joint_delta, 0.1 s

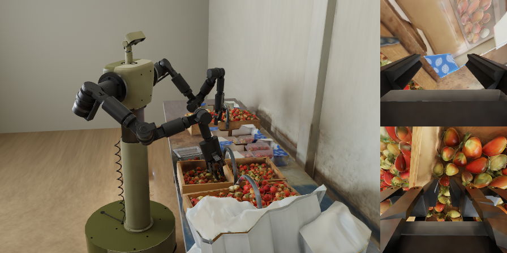R joints -32 85 46 -64 35 90 82, 569 -150 47, 28 10 -95, -67 -69 -27, 20. L joints -126 -80 112 -112 -34 140 -40, 399 415 118, -4 -1 -100, 1 -100 1, 78. Camera 951 -1611 857, -33 88 -34, 94 35 0

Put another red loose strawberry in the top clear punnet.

R486487542546535469481501 L503501499497499501500500
